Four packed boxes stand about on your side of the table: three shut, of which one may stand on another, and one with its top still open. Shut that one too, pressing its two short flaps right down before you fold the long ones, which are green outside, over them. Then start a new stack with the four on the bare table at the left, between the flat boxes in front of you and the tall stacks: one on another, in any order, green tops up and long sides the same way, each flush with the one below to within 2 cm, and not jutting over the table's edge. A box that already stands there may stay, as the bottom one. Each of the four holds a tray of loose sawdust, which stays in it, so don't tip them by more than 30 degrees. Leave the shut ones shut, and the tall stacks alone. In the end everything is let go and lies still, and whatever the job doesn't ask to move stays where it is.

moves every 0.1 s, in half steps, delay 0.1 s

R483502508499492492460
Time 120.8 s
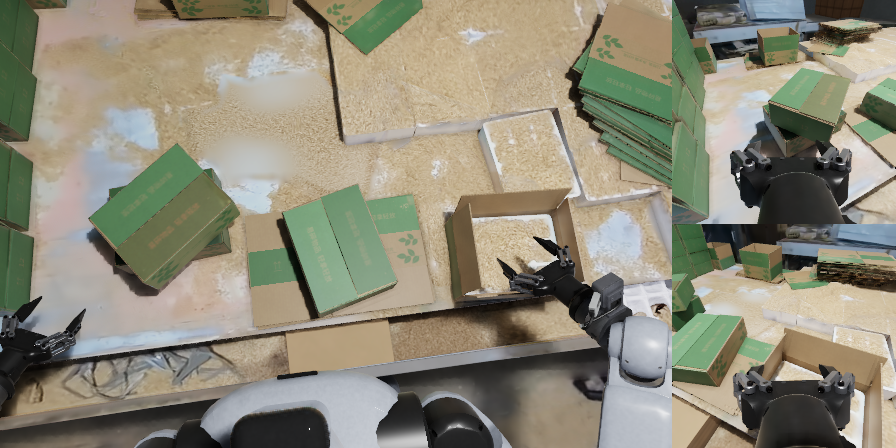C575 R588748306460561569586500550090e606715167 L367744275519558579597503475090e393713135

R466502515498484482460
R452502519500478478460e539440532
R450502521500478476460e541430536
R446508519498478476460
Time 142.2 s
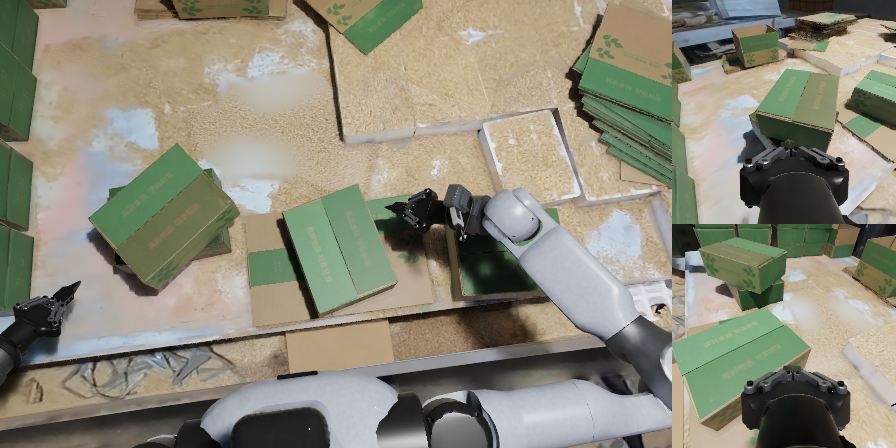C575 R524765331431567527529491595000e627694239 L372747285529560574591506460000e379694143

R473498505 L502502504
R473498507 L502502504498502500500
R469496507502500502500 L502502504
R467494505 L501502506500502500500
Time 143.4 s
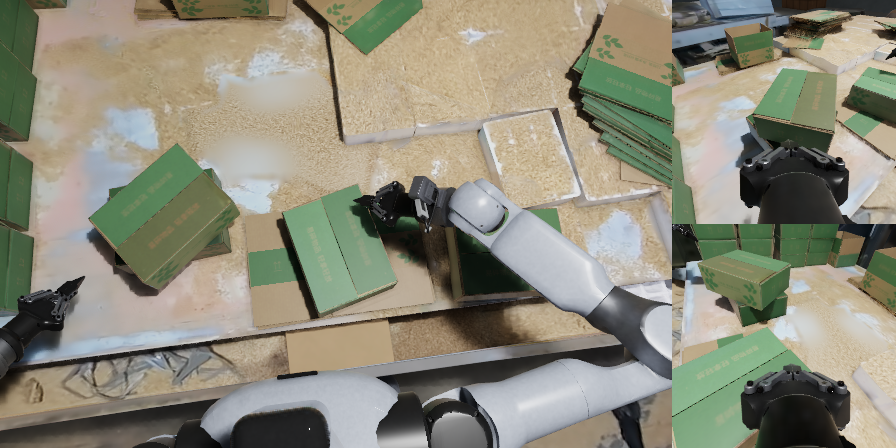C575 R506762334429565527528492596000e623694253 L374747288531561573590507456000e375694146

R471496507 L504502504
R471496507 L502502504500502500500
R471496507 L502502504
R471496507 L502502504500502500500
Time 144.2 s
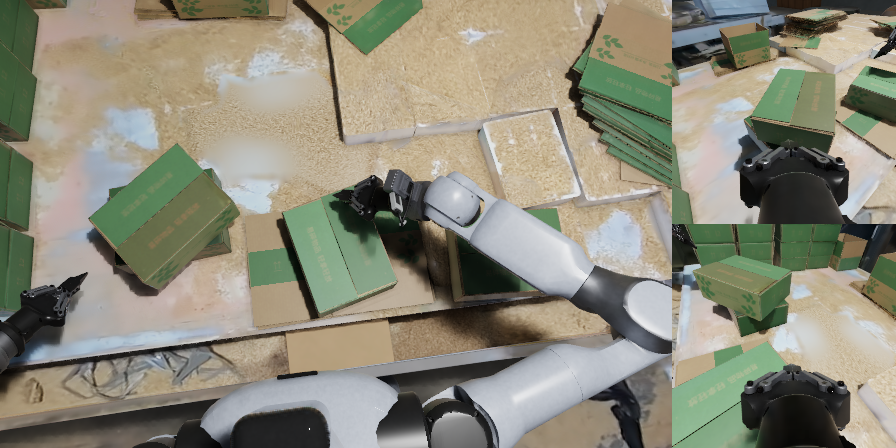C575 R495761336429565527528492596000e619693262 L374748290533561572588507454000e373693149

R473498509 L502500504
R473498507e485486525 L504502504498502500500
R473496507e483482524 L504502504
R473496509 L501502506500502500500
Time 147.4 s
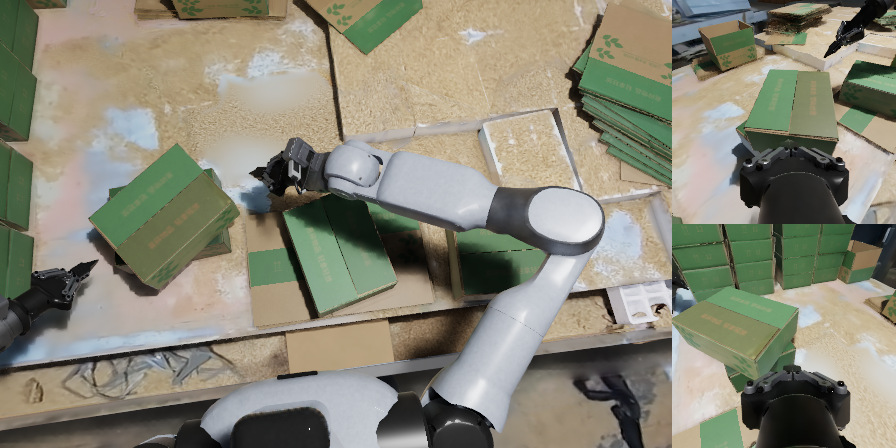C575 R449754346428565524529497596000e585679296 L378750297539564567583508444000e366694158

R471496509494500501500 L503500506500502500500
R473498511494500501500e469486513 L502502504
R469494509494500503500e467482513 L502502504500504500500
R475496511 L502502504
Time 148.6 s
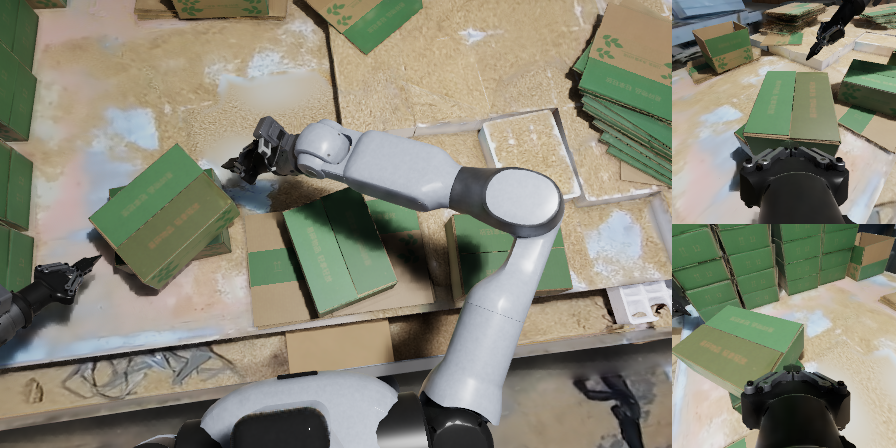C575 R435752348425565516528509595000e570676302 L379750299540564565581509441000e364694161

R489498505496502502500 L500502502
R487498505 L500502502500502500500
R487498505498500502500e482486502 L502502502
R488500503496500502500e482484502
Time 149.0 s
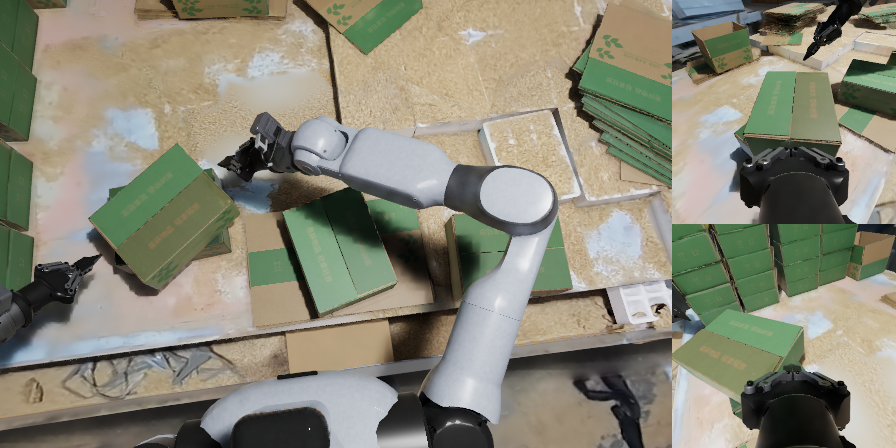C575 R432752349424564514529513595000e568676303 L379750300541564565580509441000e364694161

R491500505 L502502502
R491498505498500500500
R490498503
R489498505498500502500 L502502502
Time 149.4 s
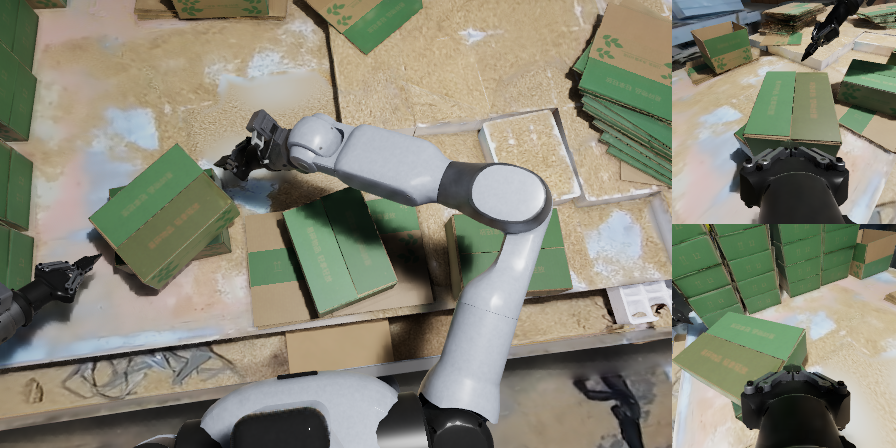C575 R431752349424564513529514595000e566674304 L379750300541564565580509441000e364694162

R489498505496500502500
R489500505e484490502
R487498505498500502500e482488502 L502500502500502500500
R492498503
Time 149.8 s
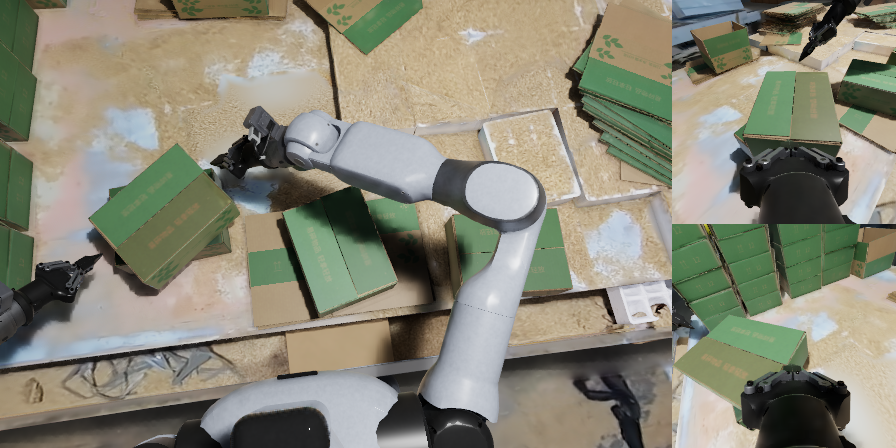C575 R429751350424564511528517594000e564674304 L379750300541564565580509441000e363694162

R495500506
R496500504
R498500502
hold
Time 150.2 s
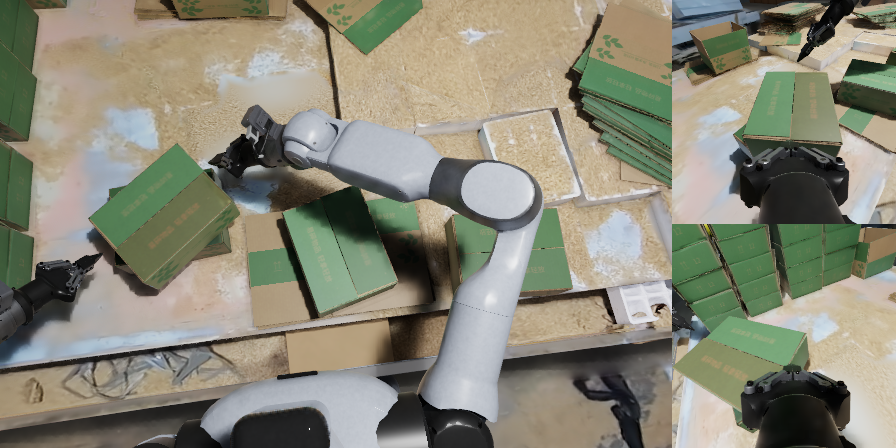C575 R428751350424564511528517594000e562673304 L380750301541564565580509440000e363694162

hold
R498510502 L500512500
R498522502 L500522502
R500530500 L500530500
R500530502 L502530500
R498528502 L502530500
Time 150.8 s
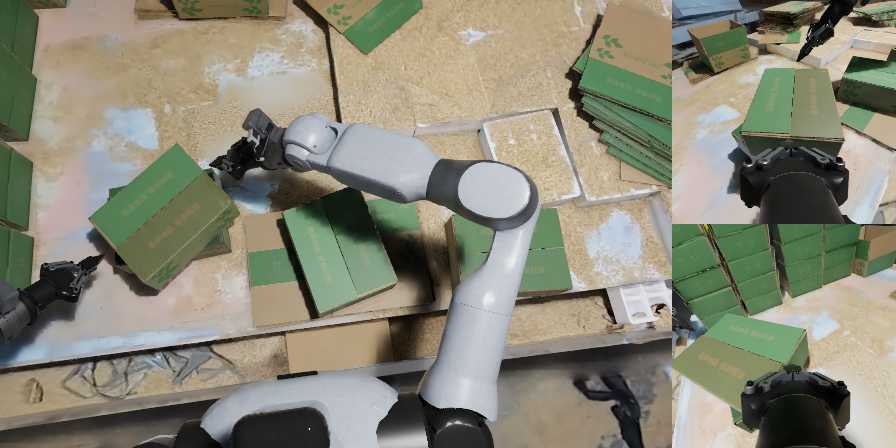C575 R428756350423563511528517594000e561675305 L380755301541564565580509440000e363694163

R498528500 L502528502
R495526493 L505524507
R489522489 L511520511
R491512491 L509512509
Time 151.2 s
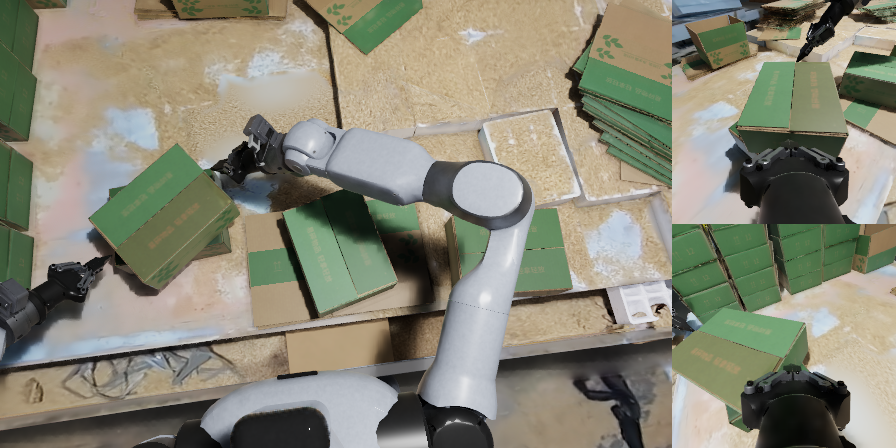C575 R427760350423563512529517594000e561677306 L380759302541564565580509440000e362693165

R491504489 L509504507
R491500491 L509500507
R489500485 L512498505
R489498485 L510496503
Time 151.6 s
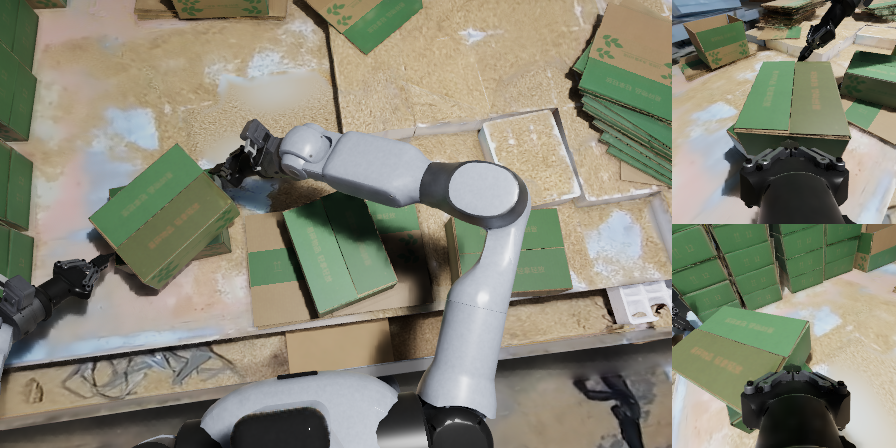C575 R426761348424564512529517594000e560678306 L382761303541564565580509440000e361693166

R491496485 L508496503
R491496485 L508494505
R490490483 L510490505
R486486480 L512486505
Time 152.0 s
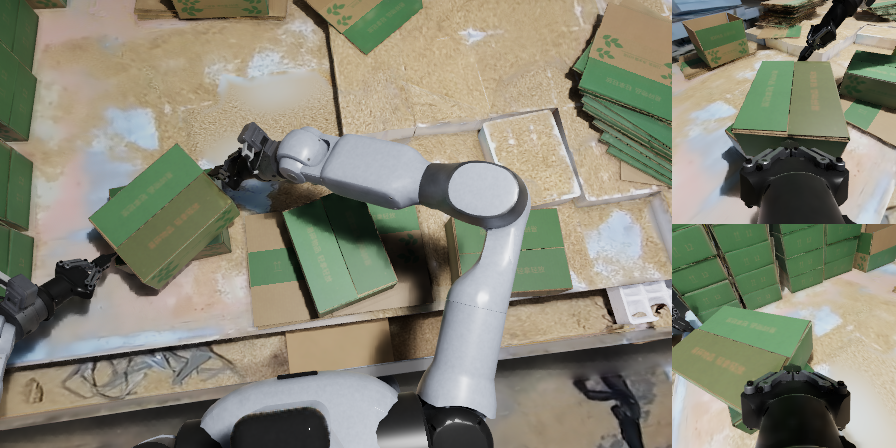C575 R425761347424564513530516594000e559678306 L383761303541565564580509440000e361693166

R486476482 L512474505
R487466485 L510462505
R488468483 L509464507
R488468483 L509468507
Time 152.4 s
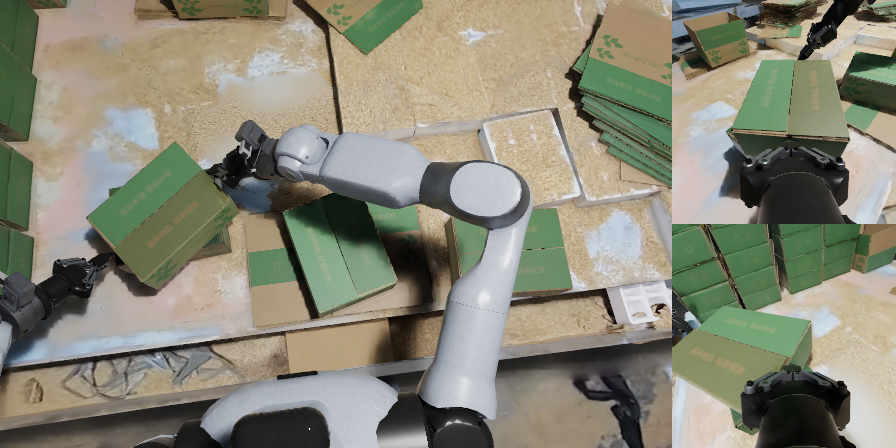C575 R425758347425564514530516594000e560676306 L383758303540565564580509441000e361694166

R488468481 L510466505
R488474483 L510470505
R488484483 L510482505
R488492481 L512488503
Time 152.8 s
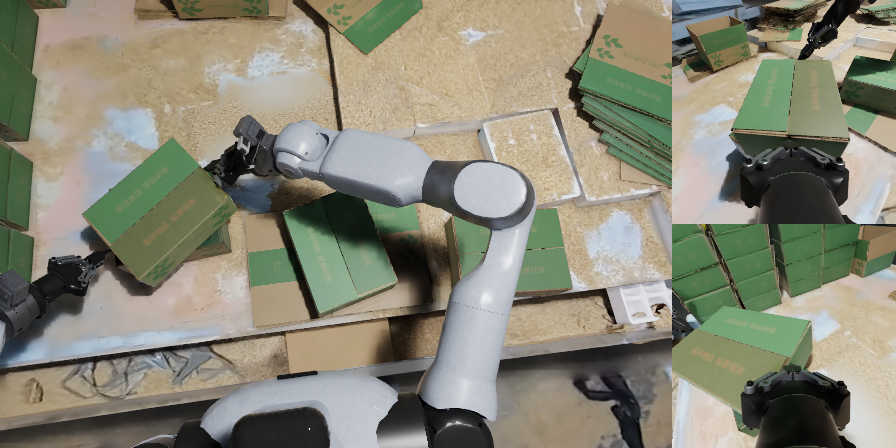C575 R425754348425564514530515594000e560674305 L382754304540565564580509441000e361694166

R488492481 L512488503
R488492481 L512490503
R488492481 L510490505
R488492481 L510488505
R488492481 L510488505
R488492481 L510490505
R488492481 L510490505
R488492481 L510488505
R488492481 L510488505
R488492481 L510490505
R490492475 L503490514
R493492469 L496490524500502500500
R493492469 L493490527
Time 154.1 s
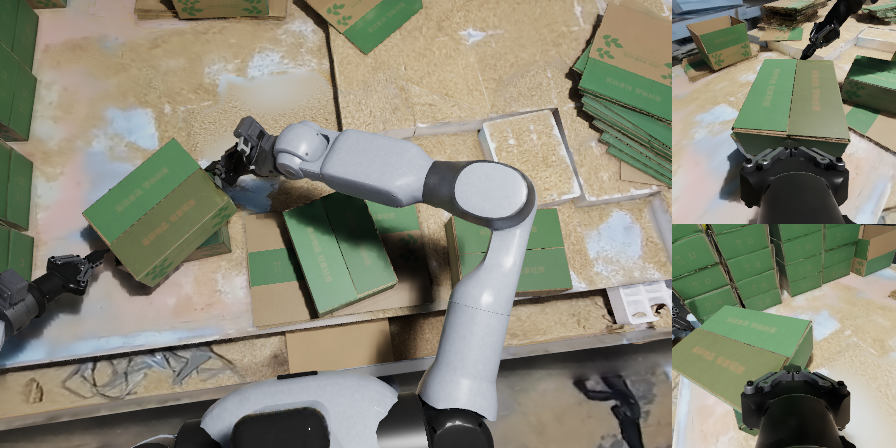C575 R425754347425565514531516594000e561674305 L381754304540566564580509441000e361694167

R491490467 L493488527500502502500
R489490467496496504500 L495490528
R489490467 L497488530500504500500
R489490467 L497488530500504500500
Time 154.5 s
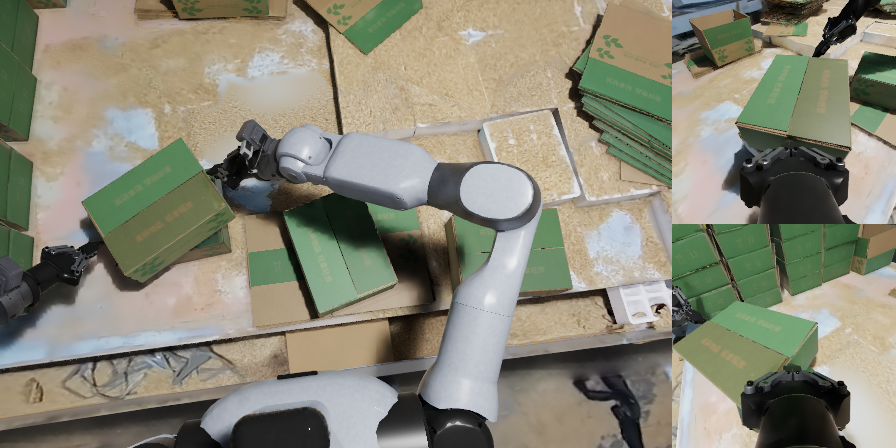C575 R427754345425565514531516594000e562674304 L377755309538568563580509441000e358694172

R490490465 L499486530500502502500
R488488465 L501488528
R487488467 L503488530500504500500
R486486464 L503488530
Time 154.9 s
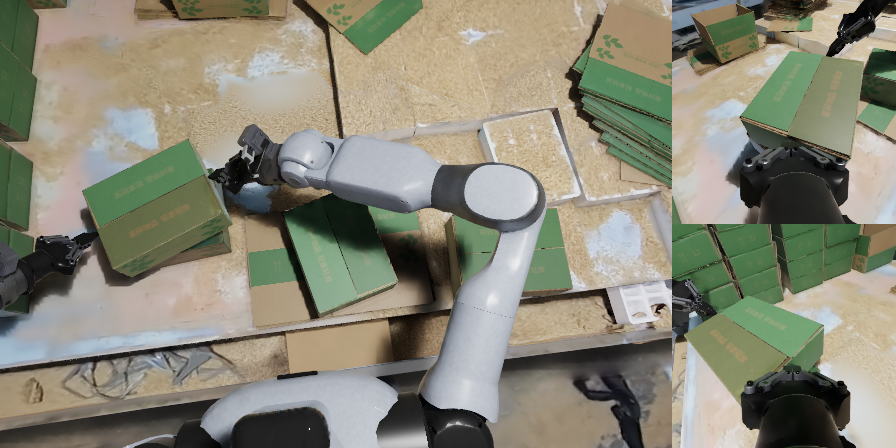C575 R428755343425565513531516594000e564673304 L373755314536570562581509442000e356694177

R485486466 L507486533500504500500
R483486466 L507488531
R483488468 L509490531500506500500
R481488468 L509494529
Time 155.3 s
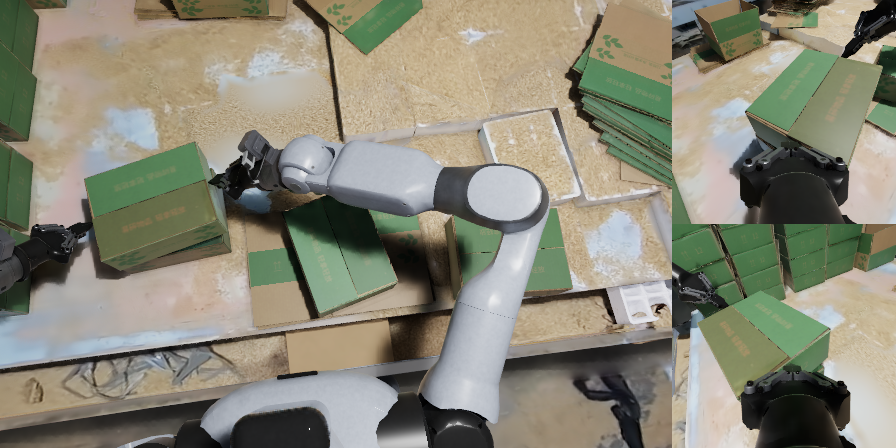C575 R428755340425565513531517594000e564673304 L370755319535572561581510442000e354694183

R483496472 L513500525500504498500
R482504476 L516508520
R486514480 L519516512500506496500
R489518485 L519520506500506496500
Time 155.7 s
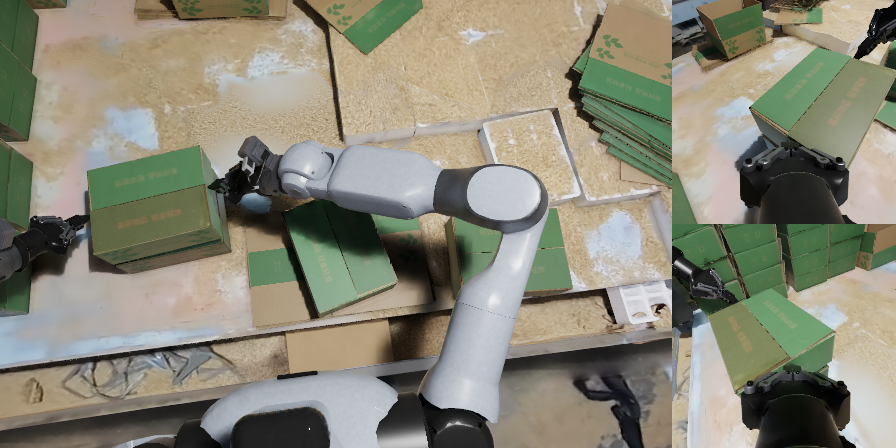C575 R428757338425565513531517594000e565674304 L368757323534572560581511442000e353694188

R489516487 L518518502
R491516487 L514518501
R497508494 L504510500
R504508498 L494508497
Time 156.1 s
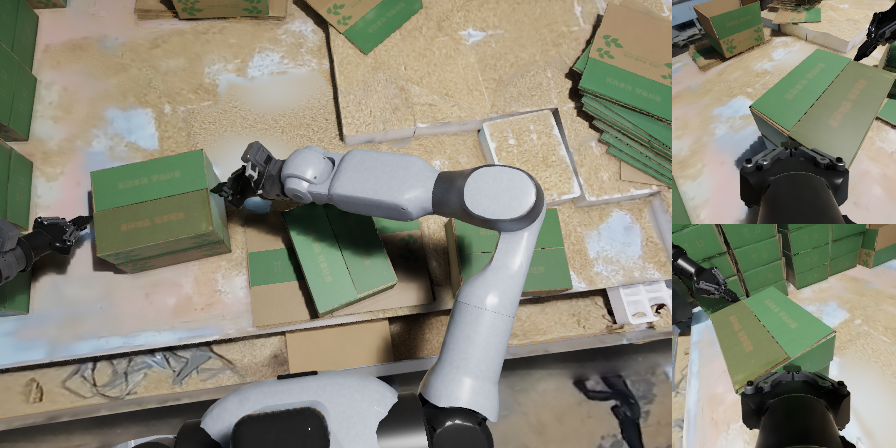C575 R428761337424564512530517594000e565676304 L367761324535572560580511441000e353694189

R512500499 L488498495
R520488502 L481488494
R519486506 L480484498
R512480503 L484476500
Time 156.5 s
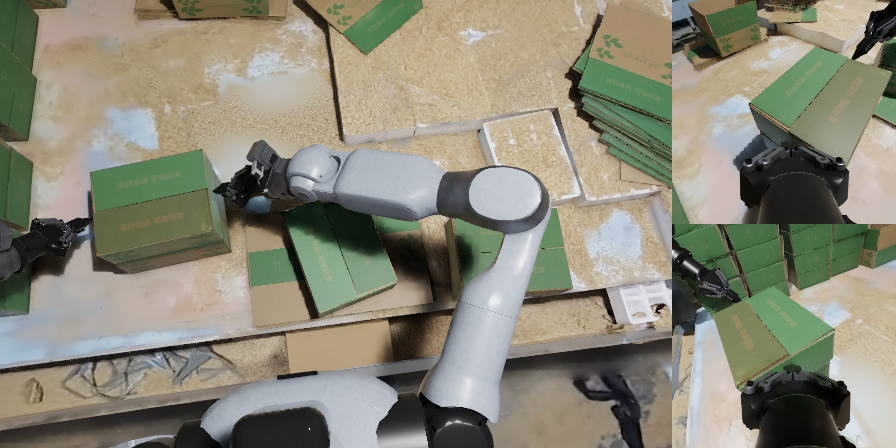C575 R430760337423563511529518594000e567676304 L366761322537572559579509439000e353694190

R508476499 L490472501
R506470501 L490466501
R506468501 L490466499
R506468501 L490466499
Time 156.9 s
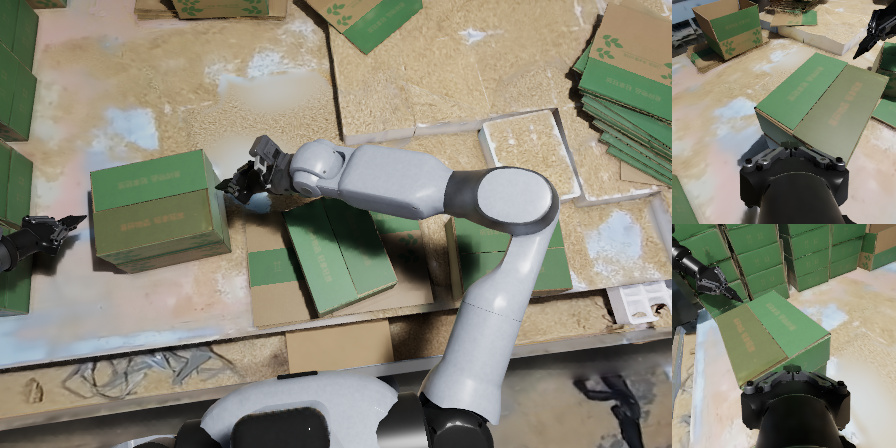C575 R432755338424564511529518594000e569673302 L364755322537572559579509439000e353694189

R506468501 L490466501
R506474501 L490470501
R504486500 L492482501
R500494498 L496492500
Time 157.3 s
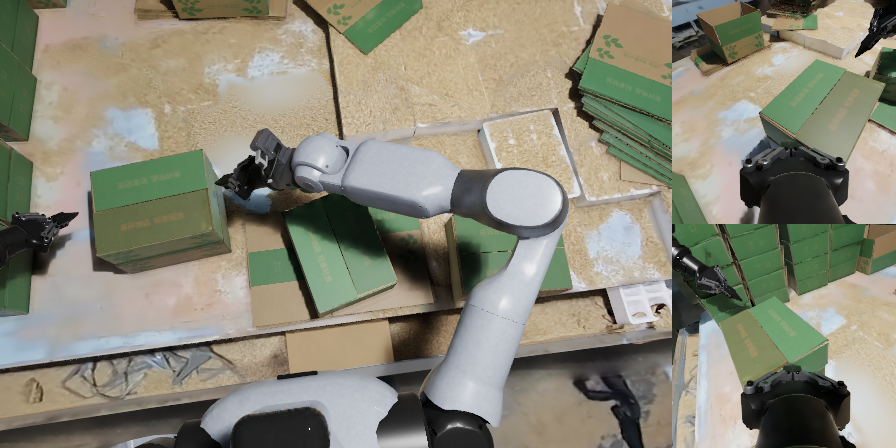C575 R433751338424564511529518594000e570671301 L363750322537572559579509439000e353694189

R500498498 L496498500
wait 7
R506500501e504500498
R521504506502502500500e519502494
R545508515504502500500e538508486
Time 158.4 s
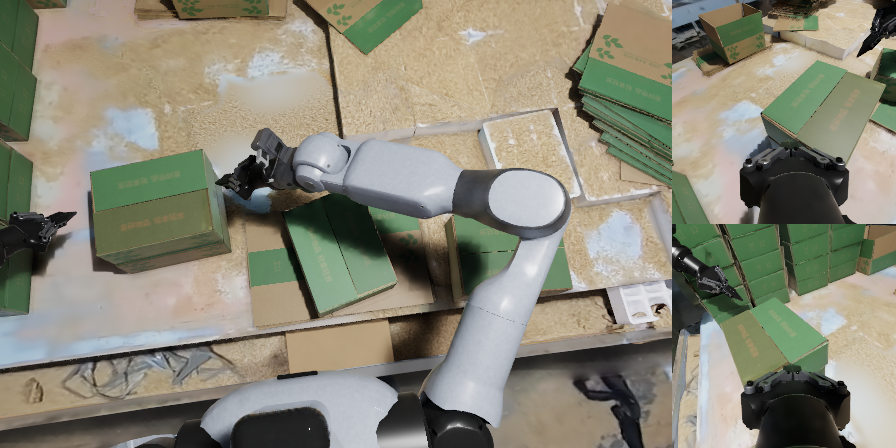C575 R434750338423563511528518594000e572671300 L363750322537572559579509440000e353694189

R569514517506502503500e559514478
R589520517508502503500e576520467
R604528509508502503500e587524457
R615528500508502505500e596528443
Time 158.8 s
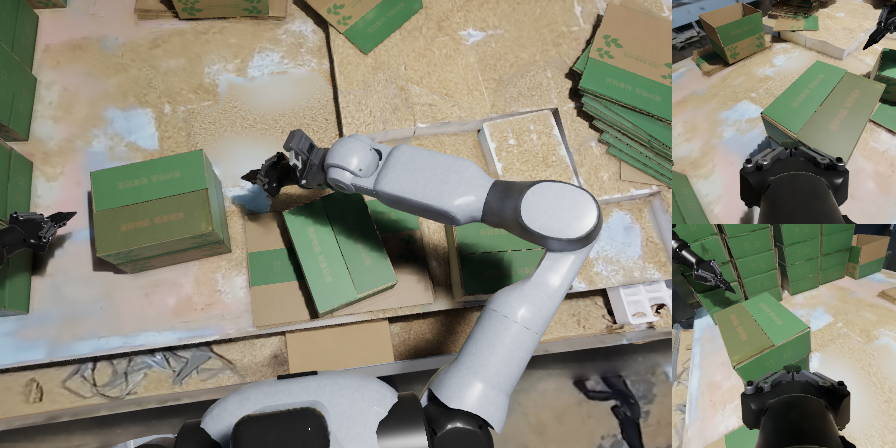C575 R452753342422561516529512595000e587675293 L363750322537572559579509440000e353694189

R624534486508502503500e602534430
R628538471508500503500e603536416
R625538452508500505500e603538400
R623538438510500505500e596542385
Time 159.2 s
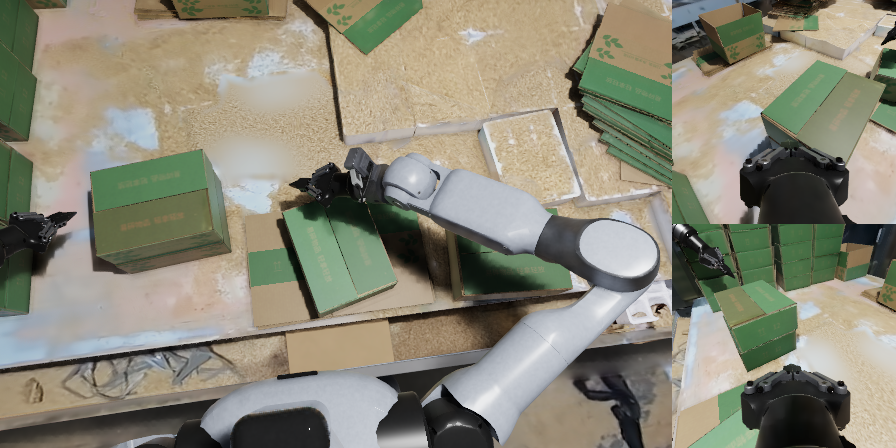C575 R475758339421558521529506595000e605681279 L363750322537572559579509440000e353694189

R615538421510498505500e587542374
R602534408508496505500e574542365
R587530398508496505500e561540357
R571526393508496505500e545538354
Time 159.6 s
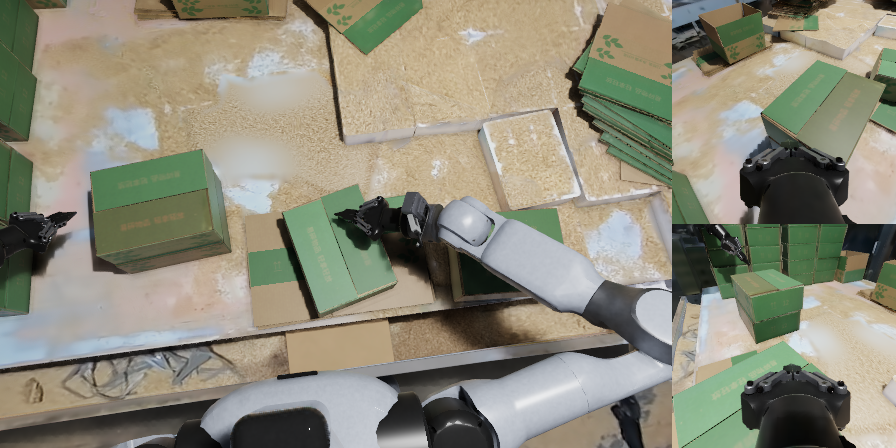C575 R499765324419554524527499596000e622689252 L363750322537572559579509440000e353694189

R556522387508494505500e531536352
R543514390510496505500e517532353
R529508396510496503500e502528358
R514502403510496503500e491526370
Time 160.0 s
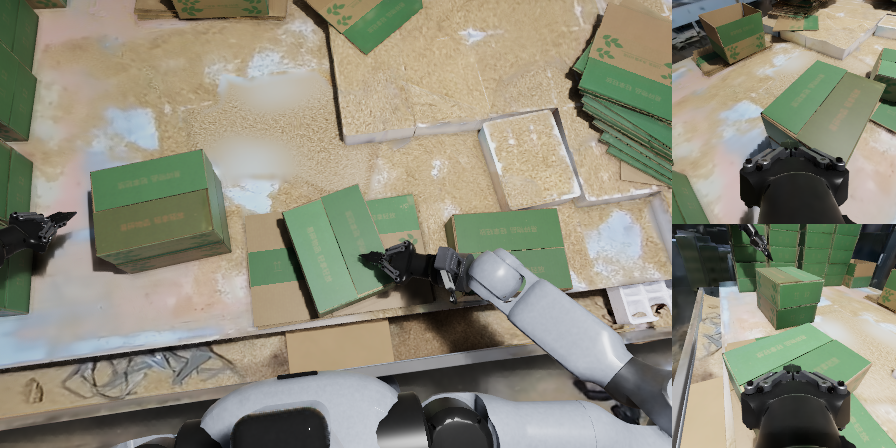C575 R511770302417550524524492597000e628696222 L363750322537572559579509440000e353694189

R507498414510496503500e484520384
R502498424506496503500e478516397
R498498438506498503500e477514413
R495496451506498501500e477508429
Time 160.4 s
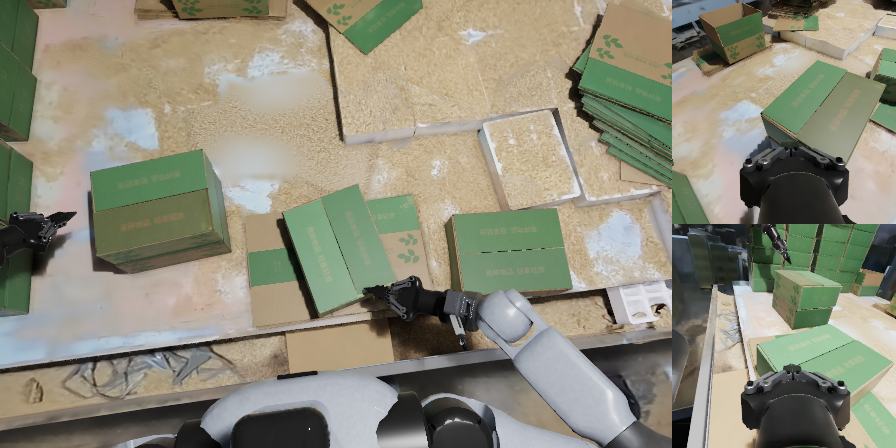C575 R513770285416548525521486597000e625701199 L363750322537572559579509440000e353694189

R496498463504498500500e483506450
R496496479e489502473
R497500492e495500489
hold
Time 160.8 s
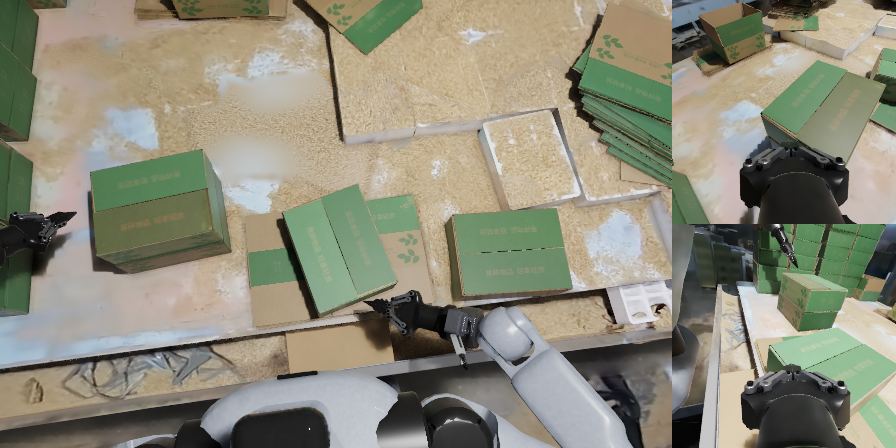C575 R512769279416547526520483596000e622702190 L363750322537572559579509440000e353694189

hold
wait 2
L529498513500506502500e496498518
L606494545498524502500e490498561
L706492573498546502500e486500617
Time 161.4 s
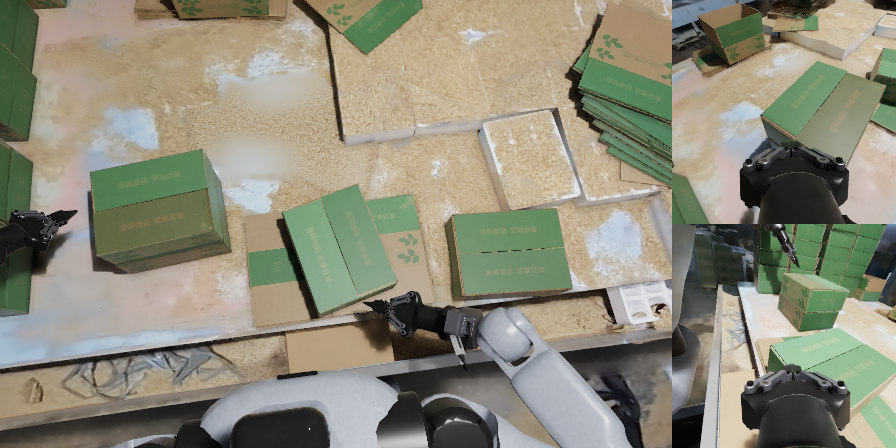C575 R512769279416547526520483597000e622702190 L366749324538572558577510437000e352694193

L774494572500560502500e493508650
L791496544500560500500e505518653
L758496514500552496500e515524632
L669496497500534496500e516520584
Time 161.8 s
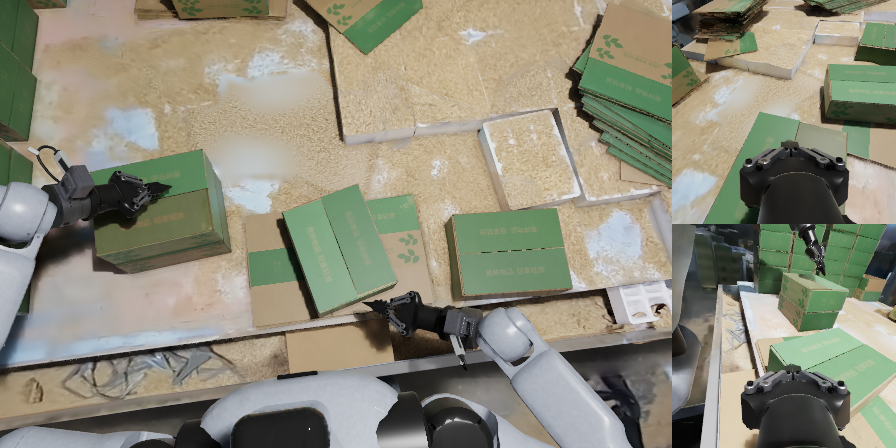C575 R512769279416547526520483597000e622702190 L418748337557572539548510413000e351696218

L569500495500514498500e507510535
L514502497
hold
hold
